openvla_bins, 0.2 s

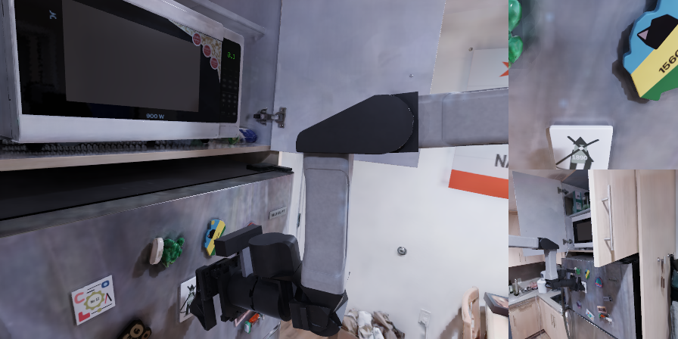R -87 254 537, -75 9 65, 64 -11 76, 70. Camera 69, 6 -98 -17

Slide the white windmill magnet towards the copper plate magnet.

128 127 128 128 128 128 242
